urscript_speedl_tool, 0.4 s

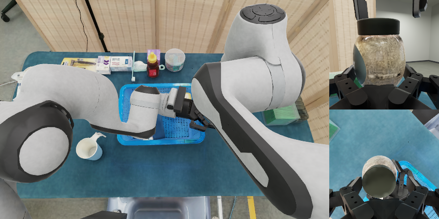R 198 543 241, 11 99 -7, -72 3 -70, 80. L 212 631 247, 96 -13 -25, -25 1 -97, 82. Camera 826, 2 92 39, 100 -2 0

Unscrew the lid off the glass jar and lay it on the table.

speedl(in_tool([0.001, -0.002, -0.002, 0.01, -0.01, 0.00]), a=5) # right
rq_move(135) # right
speedl(in_tool([0.001, 0.000, 0.000, 0.00, 0.00, 0.00]), a=5) # left
rq_move(130) # left
